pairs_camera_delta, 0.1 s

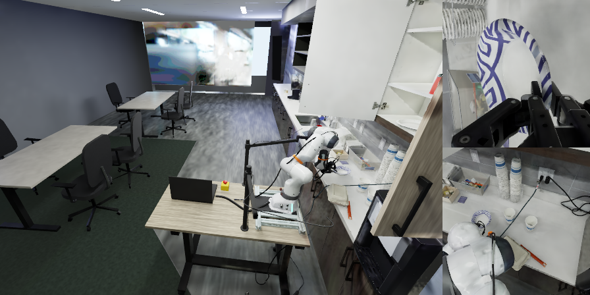R 1096 229 1983, 86 47 21, -52 76 40, 14. Camera 1191, 0 -89 -46

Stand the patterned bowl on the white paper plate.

position x=-1 y=-2 z=-4 rotation rx=-0.1 ry=+0.1 rz=+0.1 grip=+1
